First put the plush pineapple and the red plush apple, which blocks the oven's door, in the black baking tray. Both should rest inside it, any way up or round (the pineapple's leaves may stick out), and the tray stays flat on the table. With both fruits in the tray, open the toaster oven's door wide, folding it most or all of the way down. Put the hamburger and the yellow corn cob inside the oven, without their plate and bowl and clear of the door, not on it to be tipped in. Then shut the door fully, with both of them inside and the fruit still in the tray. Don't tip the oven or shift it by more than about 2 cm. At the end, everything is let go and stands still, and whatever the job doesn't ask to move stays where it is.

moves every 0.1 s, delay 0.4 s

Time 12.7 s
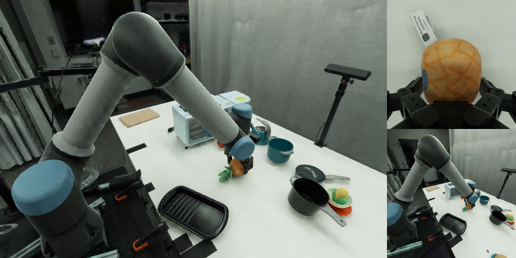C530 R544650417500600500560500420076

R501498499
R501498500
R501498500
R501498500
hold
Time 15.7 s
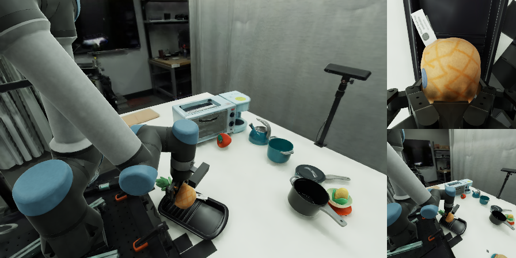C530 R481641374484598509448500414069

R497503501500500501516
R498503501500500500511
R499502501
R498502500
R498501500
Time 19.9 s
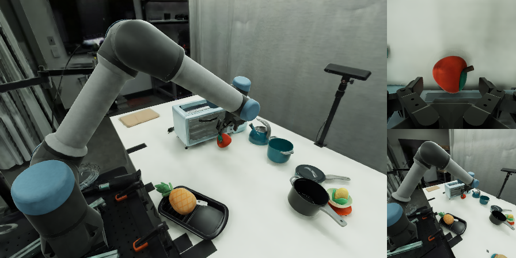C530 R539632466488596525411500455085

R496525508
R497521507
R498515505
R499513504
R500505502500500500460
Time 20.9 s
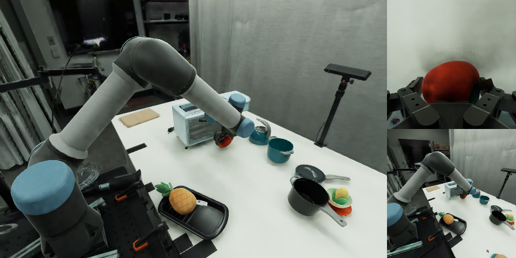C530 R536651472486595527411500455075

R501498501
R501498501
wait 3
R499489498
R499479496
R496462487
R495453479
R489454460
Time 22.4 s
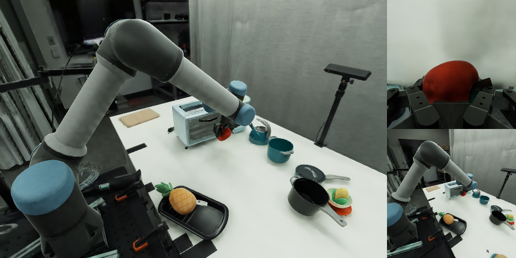C530 R533632460486595527411499455067

R482499430
R482499430
R482499431
R481499430
R481499430
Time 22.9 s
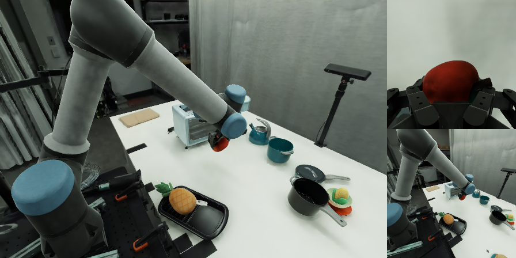C530 R525629432486595527411499454067

R481499430
R481499431
R481499430500499499490
R481502432
R481504433
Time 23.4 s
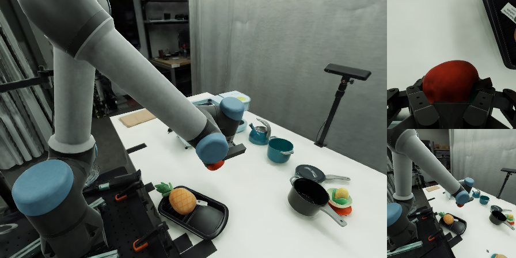C530 R516628401485595527411499454067

R483515444
R486525453
R491535471
R493537482
R496532493
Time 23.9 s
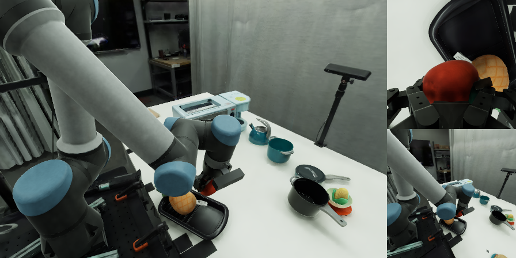C530 R508629371486595527412500453067

R497526495
R498517498
R497512498
R497506499500500501518
R498504499500500501518
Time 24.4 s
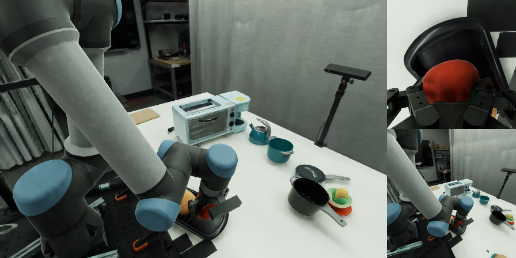C530 R505643360487595527412501453067

R498503500500500501518
R498502499500500500512
R498502499
hold
hold
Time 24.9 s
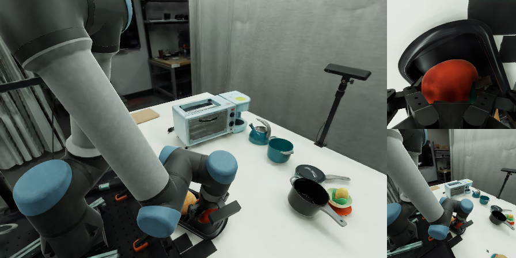C530 R505646360486595527412500453079

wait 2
R501490497
R503480494
R507460490
R509448487
R513444508499509506494
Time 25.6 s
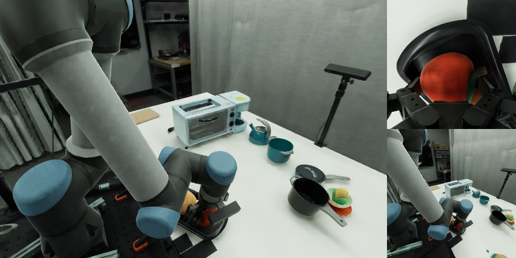C530 R505646360486595527412500453085

R516451530499517511494
R517464556499526517488
R516473563499527517494
R515480569499529518488
R516480569499528518494
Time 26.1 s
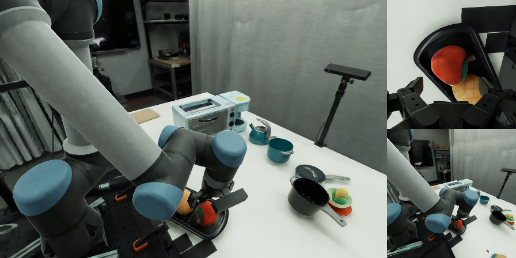C530 R508628359483595528409496459082

R515480570500529519487
R515480570500528519493
R515481569499528519487
R515481570499528519493
R515481570499529519487
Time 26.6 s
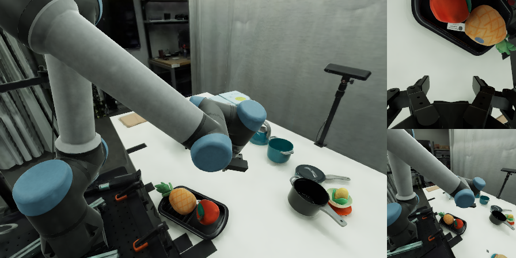C530 R515616388471589536405469501066

R515480570499529519493
R514481569499527518488
R512483570499526517494
R506488565500522514489
R502492560500518512495
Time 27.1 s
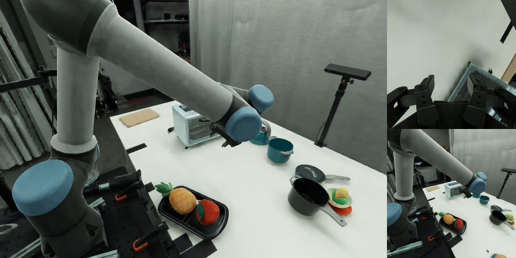C530 R523607422465578551432441544046

R496497550500511508495
R493500544500508505500
R491503533500504502500
R491503526
R493503516
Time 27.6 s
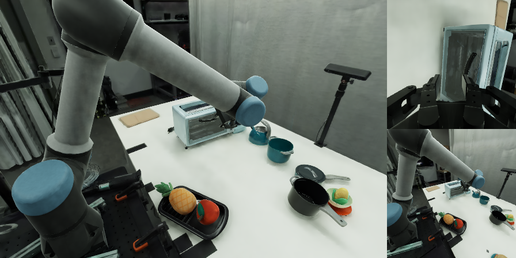C530 R525602451467572562464430562035

R495502511
R499501505
R500500503
hold
hold
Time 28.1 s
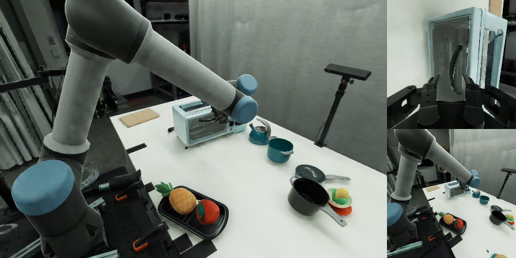C530 R522604461468571563468430564035

hold
R501505507
R501512512
R499517516500499501494
R496516515500499500494
R494514514500499500493
R493514513
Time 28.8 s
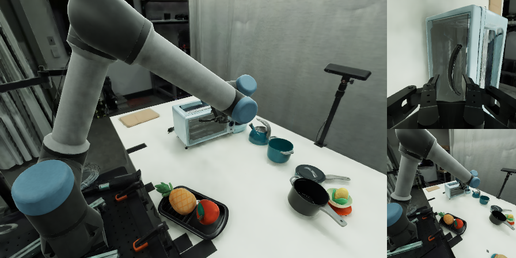C530 R522605463468571563468430563035

R495511509500500500490
R496508506500500500492
R500505497501500501493
R503505491502500502500
R508508482505500503500
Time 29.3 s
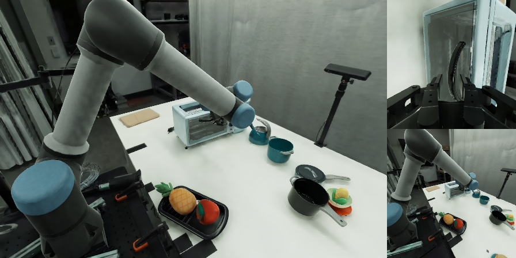C530 R520612469468571563467430563026

R511511477506500504500
R512515474509500505500
R512516474511500506500
R511520475513500507500
R511521476513500507500
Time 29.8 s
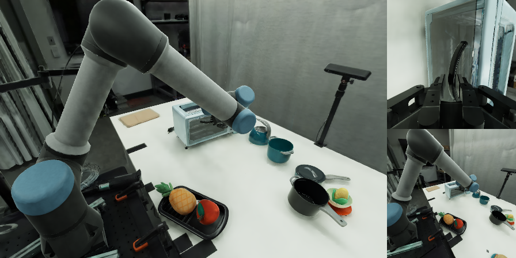C530 R522614466466568565469426560019

R510524478513500507500
R509525480513500507500
R509527482512500507500
R509527483510501506500
R509527484506501503500
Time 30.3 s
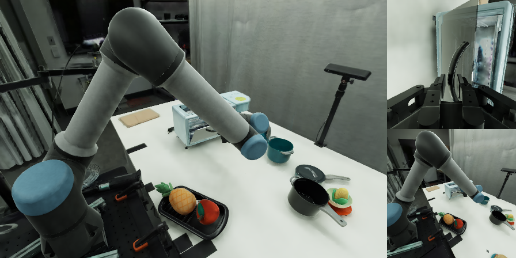C530 R528623454460549577477413544019

R508527484
R507526486498500499500
R507525487495500498500
R506521490494500497500
R505519491494500496500
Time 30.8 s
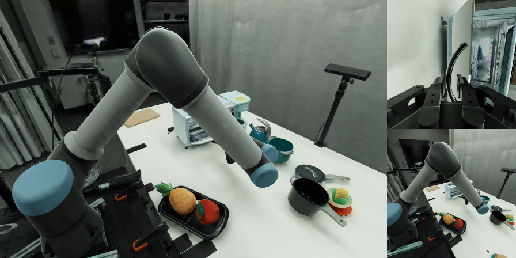C530 R531635447457535583484406532019

R503515492494500497500
R502513493494500497500
R501509495495500498500
R501507496497500499500
R500504498
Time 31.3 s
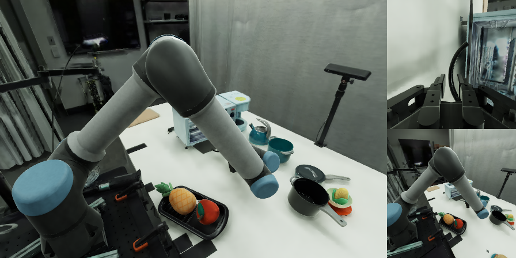C530 R534644443459543580480410538019

R499503499
hold
hold
hold
hold
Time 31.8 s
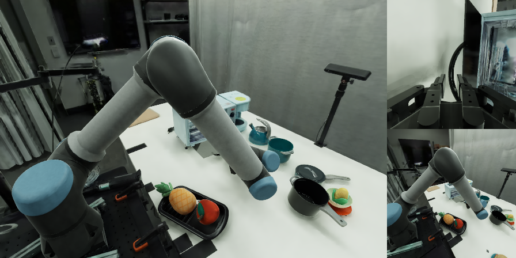C530 R535647441460548578478412543019

R504497490
R509493481
R514482473
R516473472
R516455470498501501500
R515444468497502504500
R513439461493505511500
R513444454491507516500
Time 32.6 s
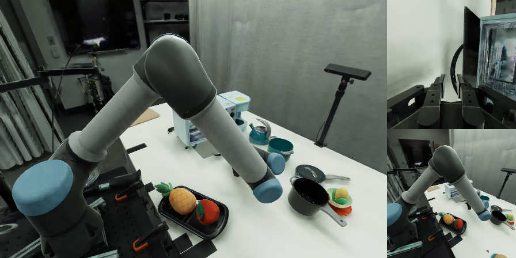C530 R537644435459548578479412543019

R514460442489509519509
R515474434489509519509
R515489428489509519515
R515494428489509519507
R516498427489509519514
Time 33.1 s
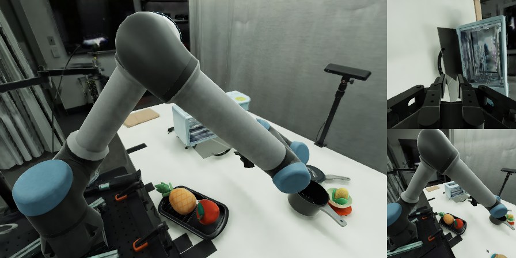C530 R543622418456548576496415552020

R515499428489509519508
R515500428490508519515
R514501428490508519508
R515501427490508520515
R514501427489509520508
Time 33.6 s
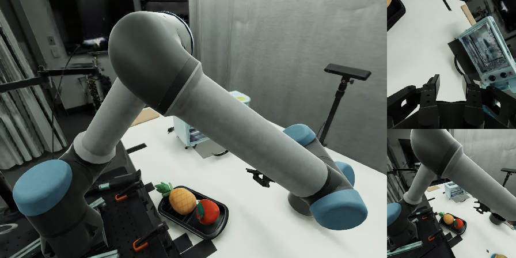C530 R549618386452547574529429564039

R514501428489509520514
R514501428489508519507
R514501428489508519514
R514501427489508519508
R513505429490508518515
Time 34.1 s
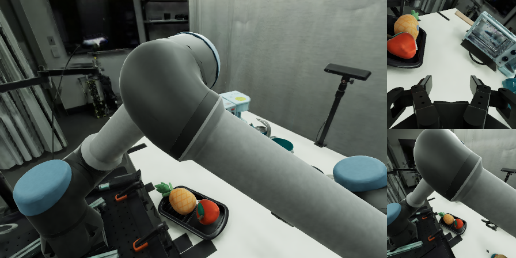C530 R556618353448544573556453568059

R513509429491508517508
R512515437493506514511
R510519443494505511500
R508523456497503507500
R506524463498502504500
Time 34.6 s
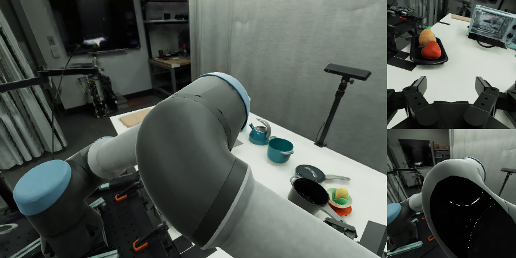C530 R562620317444539573575487564082

R505521474
R503517479
R502511487
R501508491
R501503496
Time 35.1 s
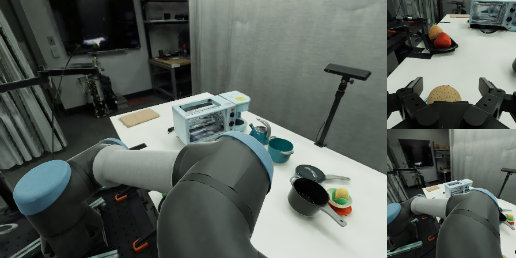C530 R566630297444537574579500561085

R500501498
hold
hold
hold
hold
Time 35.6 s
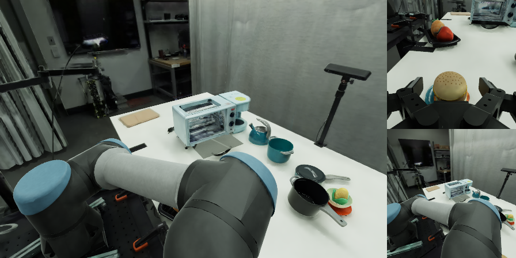C530 R567633294444537574579500561085

R497508502
R495517505
R492523510
R491521512
R490516514
R491512514
R494506511
R496503508
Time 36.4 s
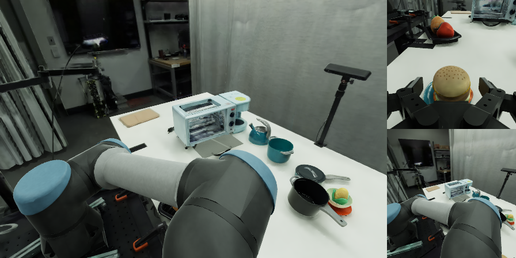C530 R565640296443537574579500561085

R499500504499500500460
R500499503499500500460
R502498501499500500460
R501498501500500500460
R501498501500500500460
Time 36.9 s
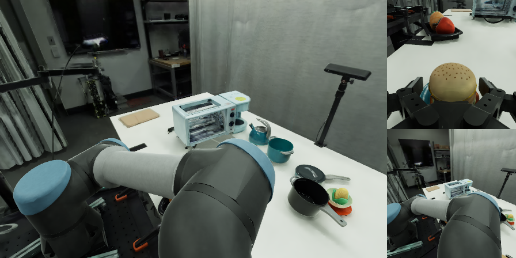C530 R561645300443537574579500561084

R501499501500500500460
R501499501500500500460
hold
hold
hold
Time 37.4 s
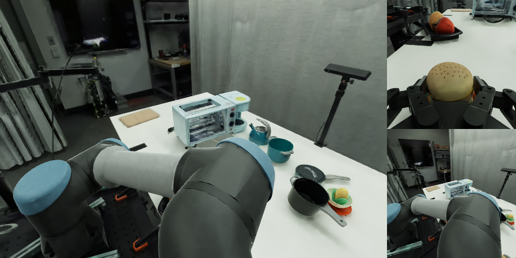C530 R561645301443537573579500561067

hold
R500489500
R500478500
R498458507
R497447514
R493443531500498499490
R490448543
R486461558500497500490
R485471564500497500490
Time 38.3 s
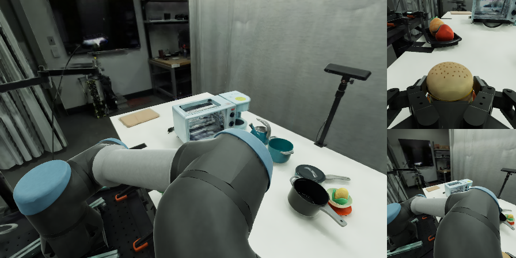C530 R561636302443537574579500561067

R484485569500496500490
R483491570500497500490
R483497570499497500490
R483498571499497500490
R483499571500497499490
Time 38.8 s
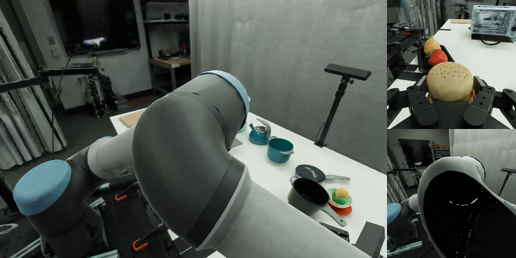C530 R555616328440537571576500565067

R483499570500497500490
R483499570500497500490
R483499570500497500490
R483499571500497499490
R483499571500497499490
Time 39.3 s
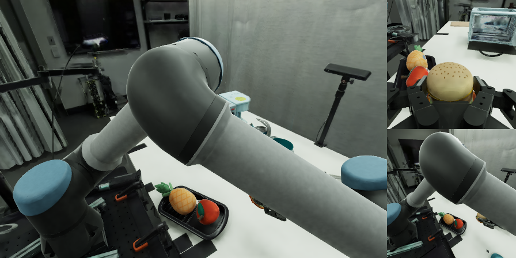C530 R548616357437537568573500568067

R483499571500497500490
R483499570500497500490
R483499570500497500490
R483499571500497500490
R483501571500497500490
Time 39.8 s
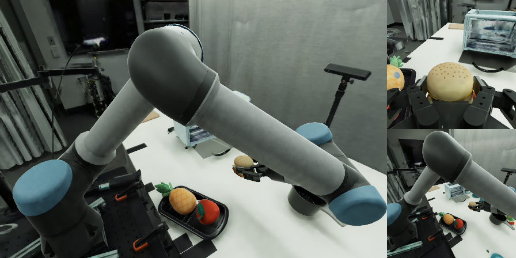C530 R540616390434537565570500571067

R483503570500497500490
R483507570500497500490
R484509570500497500490
R484516569500497500490
R484520568500497500490
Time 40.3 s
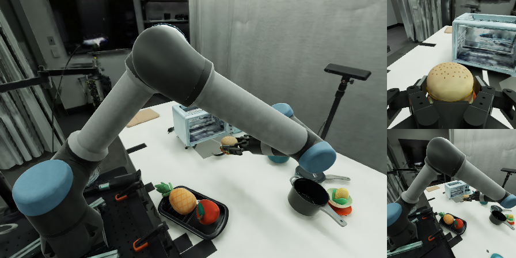C530 R531616425430537561566500575067

R480523562500497500490
R478522557
R473518547499498500490
R470515542
R465511536
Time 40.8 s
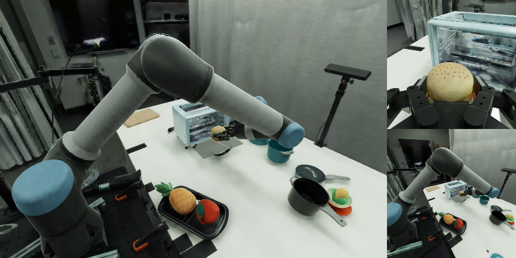C530 R524621454428537558563500578067

R462511534
R463509529
R466508526
R473508520
R478510517
